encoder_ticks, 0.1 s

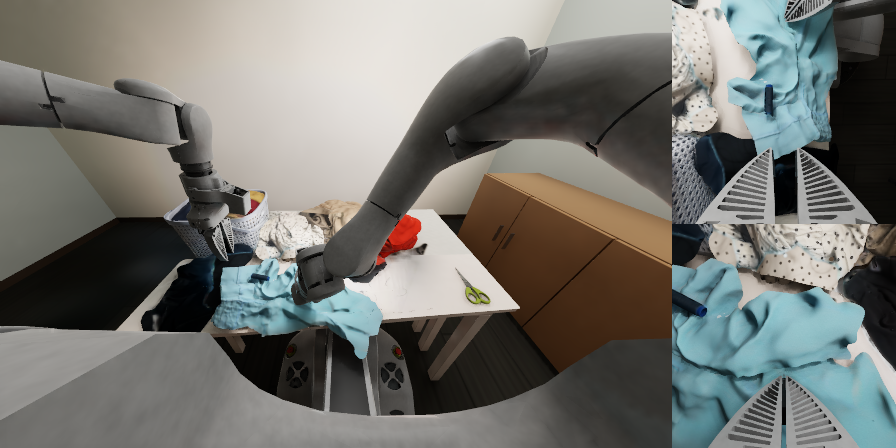R joints 26 5 -134 -124 158 30 -48, 150 128 49, 48 21 -85, 39 -92 0, 0. L joints -61 69 149 -123 -18 43 -76, 164 352 211, 0 9 -100, -100 0 0, 25. Base. Camera -237 26 583, 83 2 -56, 1 -100 -1
2346,2110,524,636,3842,2394,1498,0,1351,2830,3741,646,1840,2541,1184,25,0,0,2048

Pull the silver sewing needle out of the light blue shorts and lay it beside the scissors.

2348,2106,529,644,3843,2382,1498,0,1351,2830,3741,646,1840,2541,1184,26,0,0,2048
